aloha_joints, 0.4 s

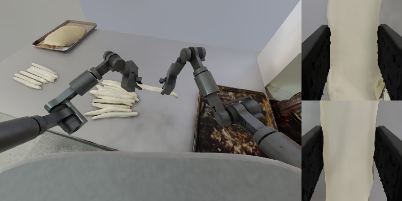R joints 157 -100 -106 -42 22 95 -56, 621 -68 155, 15 25 -96, 97 -23 9, 32. L joints -134 -95 138 -69 -32 77 52, 660 86 156, 25 -37 -90, -95 10 -30, 28. Torso joints 428. Base. Camera 63 -2 808, 59 2 -81, 1 -100 -1
[-2.333, -1.665, 2.402, -1.204, -0.565, 1.343, 0.900, 0.30, 2.737, -1.745, -1.842, -0.731, 0.378, 1.664, -0.983, 0.34, 0.428, 0.000, 0.000, 0.000]

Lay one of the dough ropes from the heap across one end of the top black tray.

[-2.333, -1.665, 2.402, -1.204, -0.565, 1.344, 0.900, 0.27, 2.737, -1.746, -1.842, -0.730, 0.378, 1.664, -0.983, 0.31, 0.428, -0.005, -0.018, -0.027]
